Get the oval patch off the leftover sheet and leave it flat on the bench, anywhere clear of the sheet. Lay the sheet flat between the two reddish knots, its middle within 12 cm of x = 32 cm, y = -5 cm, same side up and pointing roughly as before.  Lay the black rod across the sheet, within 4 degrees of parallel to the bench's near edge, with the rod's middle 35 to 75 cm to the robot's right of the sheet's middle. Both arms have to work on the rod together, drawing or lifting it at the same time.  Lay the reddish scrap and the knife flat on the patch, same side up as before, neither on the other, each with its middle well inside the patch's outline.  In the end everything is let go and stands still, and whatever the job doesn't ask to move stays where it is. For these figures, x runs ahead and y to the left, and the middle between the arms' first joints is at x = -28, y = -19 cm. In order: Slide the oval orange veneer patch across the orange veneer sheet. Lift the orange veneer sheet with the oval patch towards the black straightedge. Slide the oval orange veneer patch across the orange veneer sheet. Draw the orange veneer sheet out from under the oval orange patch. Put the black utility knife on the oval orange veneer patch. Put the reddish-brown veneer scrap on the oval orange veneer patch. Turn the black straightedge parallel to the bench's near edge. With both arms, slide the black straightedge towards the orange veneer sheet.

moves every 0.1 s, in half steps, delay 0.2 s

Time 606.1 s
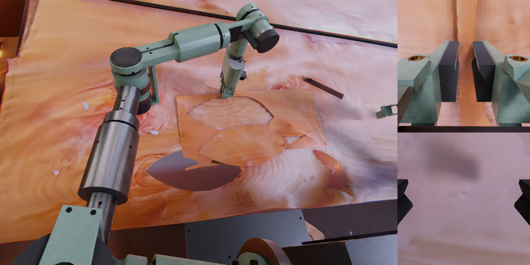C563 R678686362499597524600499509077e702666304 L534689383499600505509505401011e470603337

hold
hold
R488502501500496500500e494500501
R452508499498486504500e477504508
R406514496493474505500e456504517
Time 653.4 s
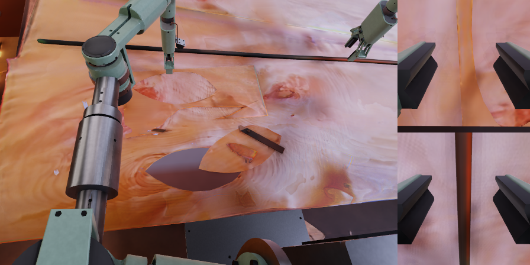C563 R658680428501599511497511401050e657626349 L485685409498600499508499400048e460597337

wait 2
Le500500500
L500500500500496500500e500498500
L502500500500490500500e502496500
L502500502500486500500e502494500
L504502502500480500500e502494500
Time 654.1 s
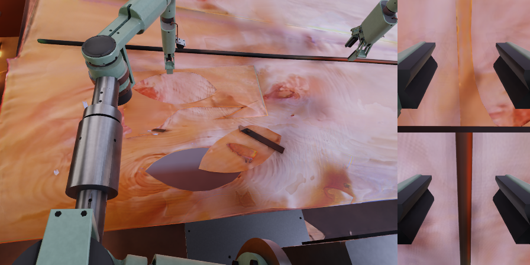C563 R658680429501599511497511401050e657626349 L485685409499600499510499401048e460597338

L504500502500476500500e502494500
L504500502502474500500e498492502
L504502502502470498500e498490502
L502504504500468498500e504488502
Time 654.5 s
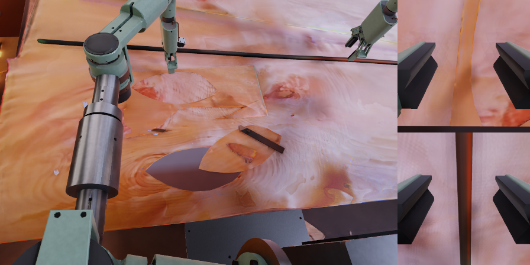C563 R658680429501599511497511401050e657626349 L486685409499600499526499403048e461596338

L502502504500464500500e512488503
L502502504500458500500e506488503
L503502506502456500500e506486503
L501502508502454500500e504486502
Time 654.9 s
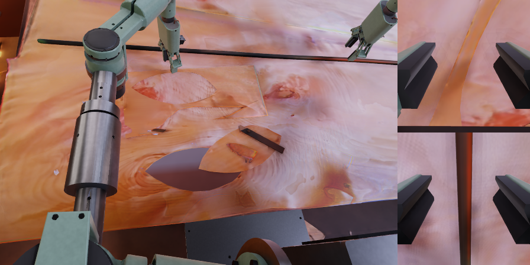C563 R658680429501599511497511401050e657626349 L486686410500600499551499414048e461593338

L499502508502454498500e506486503
L497502510502450498500e504486502
L495500512502448498500e510486503
L495500512502446498500e510486503
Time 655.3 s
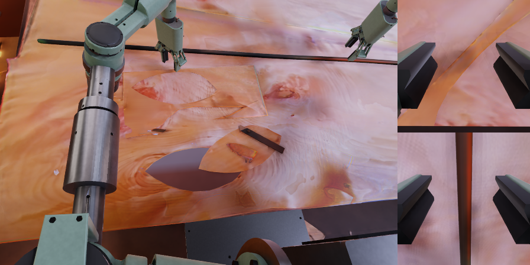C563 R658680429501599511497511401050e657626349 L486686412501600501579500438048e462590339

L493500513502444498500e510486501
L492500515502444498500e512488501
L490498517504444498500e510486501
L488498519504442496500e504486500
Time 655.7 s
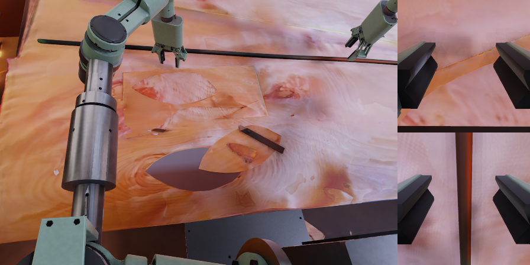C563 R658680429501599511497511401050e657626349 L485687414502600503597499477048e463587339

L486496521504442496500e508488501
L484496520504442496500e508488501
L484494520504444496500e508490501
L481492524504444496500e508490501
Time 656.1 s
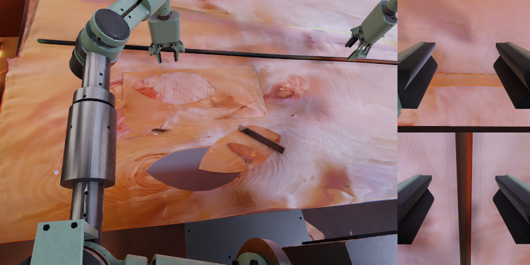C563 R658680429501599511497511401050e657626349 L482686418502600507597496522048e464585339

L481492524505444494500e506490501
L483494524507446493500e500486500
L481492524507448495500e498484500
L477488524507450495500e502490500
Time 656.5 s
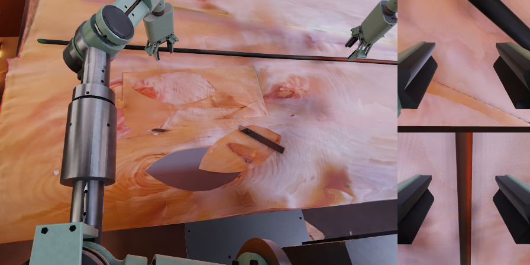C563 R658680429501599511497511401050e657626349 L478685423503599511578491561048e466583339

L477490524507452493500e500488500
L479488524507454493500e504494500
L479488524507456495500e504496500
L480488522507462495500e506498501
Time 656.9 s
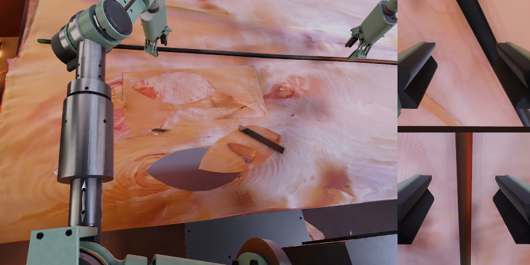C563 R658680429501599511497511401050e657626349 L474683428502599517549484586048e466580340

L482490520505466492500e504498500
L484488520505468494500e504502500
L484492514504472496500e500494500
L489494511504478496500e498490500
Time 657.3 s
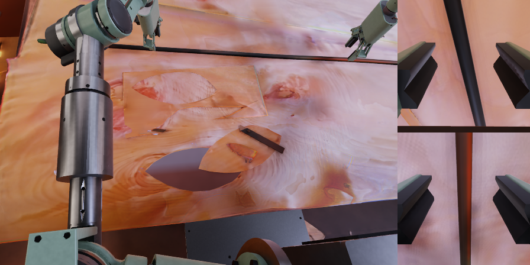C563 R658680429501599511497511401050e657626349 L470679433502597522521478595048e466578340

L491492511504482496500e500494500
L491494509502488496500e502500500
L495498506500492498500e502504500
Le500500500
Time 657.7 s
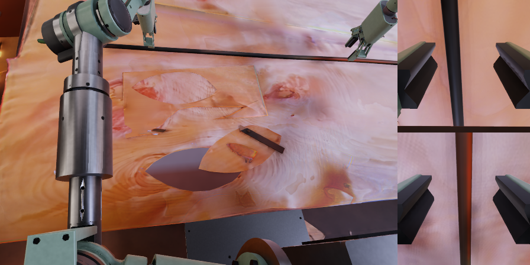C563 R658680429501599511497511401050e657626349 L468679435501597525506475597048e466577340

Le498494500
Le496490500
Le496490500
Le496490500
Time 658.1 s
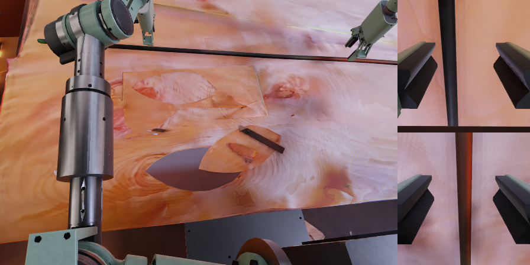C563 R658680429501599511497511401050e657626349 L467678436500597525503475597048e467579340

R500508500498500500495 L500510498500500500496e490494499
R500516502500500500495 L500518496e484498498
R500518502 L500520496
R500516500 L498518498
R500514502 L498516498e486502499
R500514502 L498514498e484502498
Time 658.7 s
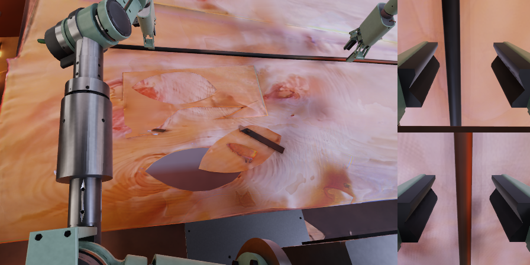C563 R658682429501599511496511401045e657627349 L468681435501597525504475597044e466580340

R498510500 L498512498e488498499
R500508500500500500494 L500510498500500500494e492496499
R500510502500500500494e512502501 L500510498500500500494e492496499
R500510502500500500495e514502501 L500510498500500500495
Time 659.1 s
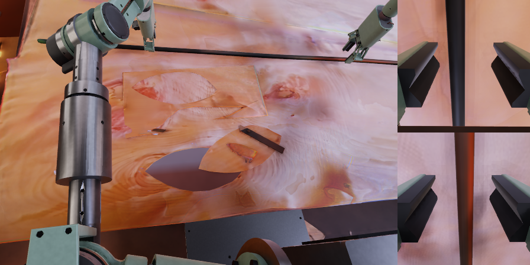C563 R658685429501599511496511401044e658628348 L467684434501597525504475597044e464582340

R500508500 L500510498
R500506500 L498508498
R500506500 L498506498
R500506500 L500506500
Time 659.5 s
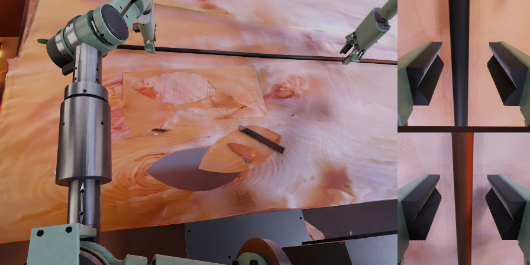C563 R657687429500599511497511401038e659629348 L468686434501597525504475597038e464583340

R500506500 L500506500
R500504500 L498506500e490498499
R500504500 L500504500
R500504502 L498506498e494494499
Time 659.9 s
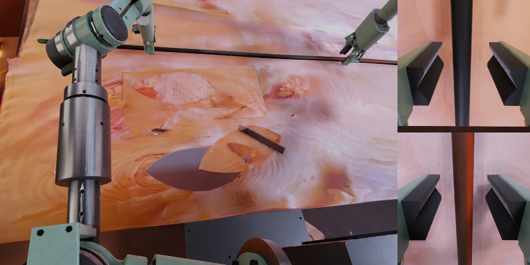C563 R657688429501599511496511401038e659629347 L467687434501597525503475597038e463583340

R498504502 L500504500
R498504500 L500504500
R500504500 L498504500e494496499
R500504500e512500503 L500504500
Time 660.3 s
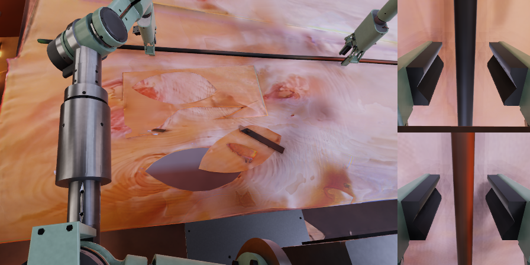C563 R657689429501599511497511401038e659630347 L467689434501597525504475597038e463584339

R500504502e512500503 L500506498e494494499
R502504500 L500504498e494494499
R500504500 L500504500
R500504500 L500504500
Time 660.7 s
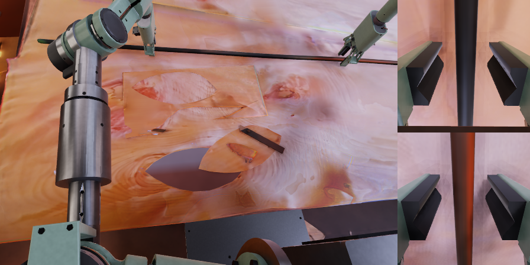C563 R657690429500599511497511401038e660630347 L467690433501597525504475597038e463584339

hold
hold
hold
hold
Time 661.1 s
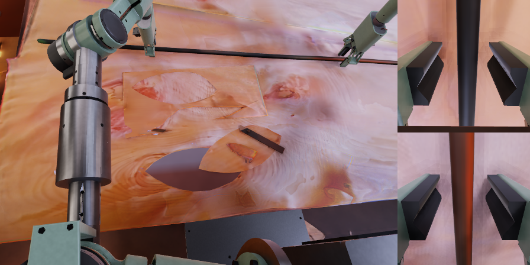C563 R657690429501599511497511401038e660630347 L467690433501597525503475597038e463585339

R500500500500500500462 L498500500500500500462
R500500500500500500462 L498500500500500500462
R500500502500500500475 L500500498502498500474
R500500500500500500484 L500498498500500500484
R500500500500502500484 L500498500500502500484
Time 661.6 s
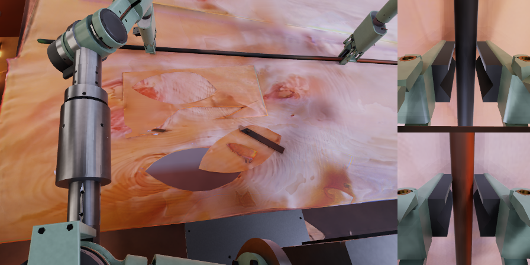C563 R657690429500599511497511401017e660630347 L467690434501597526503474597017e463584339

R500502500500502500484 L500502498500500500484
hold
hold
hold
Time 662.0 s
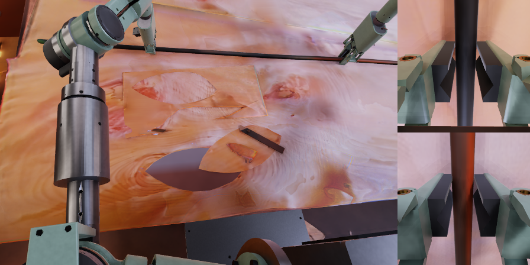C563 R657690429500599511498511401017e660630347 L467690433501597526503474597017e462583339

hold
R500494502 L500490498
R502488500 L500480498
R502486500 L500476500
R500484502 L500474502
R497488494 L499478492
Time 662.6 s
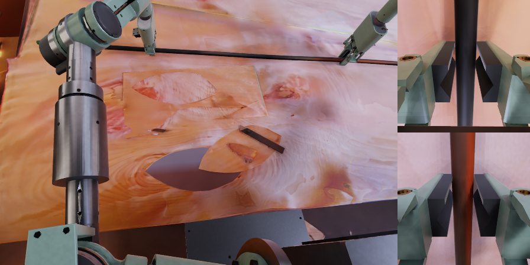C563 R657690428500600510498510400017e660630347 L467690432500597524503476597017e461581339

R497492488500500500490 L498486482
R497496488 L496488483502498500490
R497496490 L496490483
R495498487 L496492479
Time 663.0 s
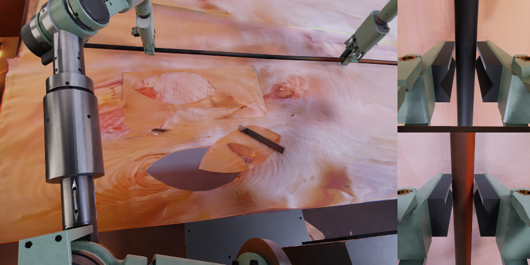C563 R657688426501600509499509400017e660631347 L467686428500597524502476597017e457573338

R495498485500500502490 L494494479500498500490
R495498485 L494494477
R497500490 L498496484
R497500490502500500490 L498496484
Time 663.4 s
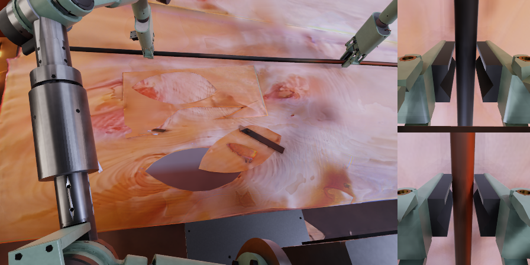C563 R656688423501600509500509400017e659633345 L467685423500597524501476597017e454566337

R495498485 L496496477502498500490
R496500483 L494494477
R495500485e509512493 L496494477
R495498485500500500490e511512495 L496496477500498498490
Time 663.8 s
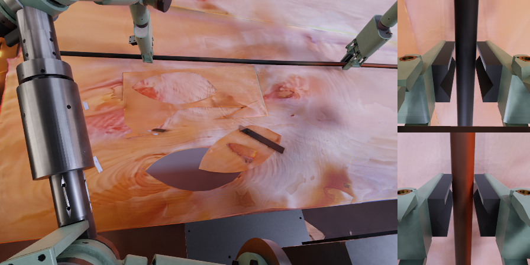C563 R656688420500600509501509400017e659636343 L466685418500597524500476597017e451560335

R495498485 L494496477
R497500486 L496496477
R495500485 L496496477502498500490
R495500485500500500490 L498496478
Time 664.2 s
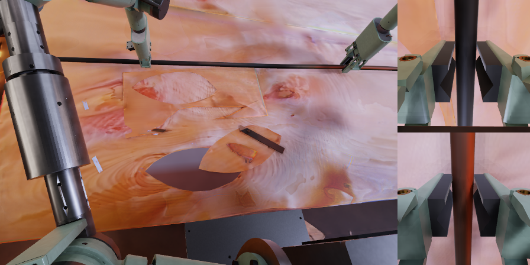C563 R655688417500600509502509400017e660639342 L465685412500597524499476597017e449556334

R495498485 L498494478
R495498485 L497496476500498500490
R495500485500500500490 L496496477
R497500490 L497496486
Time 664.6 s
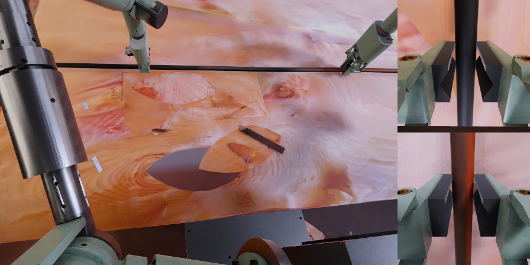C563 R654688414500600509504509400017e659641340 L465685407500597524498476597017e449551332

R497500490 L497496488
R497498488 L498498480502498500490
R495500485502500500490 L499498476
R495500485 L498494478
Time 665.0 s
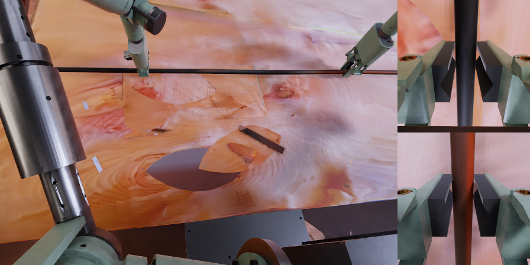C563 R654688411500600509505509401017e659643338 L464685401500597524496476597017e449547331

R496500483 L496496477500498500490
R495498485500500502490 L497496476
R499498492 L499496486
R499500490 L499496486
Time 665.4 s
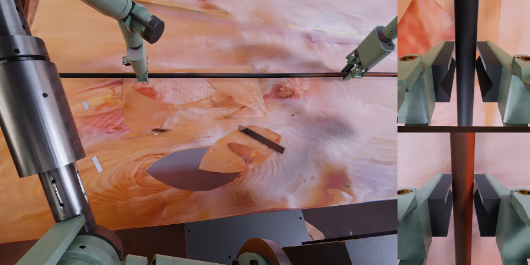C563 R653687407500600510506510401017e659646336 L464685396500597524495476597017e450542329

R495500485 L498498478502498500490
R496500483 L497498476
R495500485500500500490 L497496476
R495500485 L496496477500498500490
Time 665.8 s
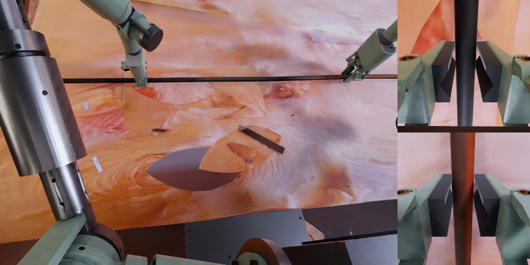C563 R652687404500600510507510401017e659647334 L463685391499597524494476597017e452539328

R497498488 L498498484
R497500490 L498498484
R497500490 L498498482
R497500490500500500490e508506497 L499498486502498500490
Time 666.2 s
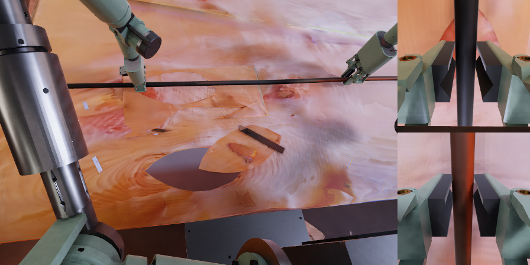C563 R652687401500600510508510401017e658649333 L463685386499597524493476597017e455536327

R497500492 L499498488
R497500492 L499498488
R499500492 L501498490
R499500494 L499498492
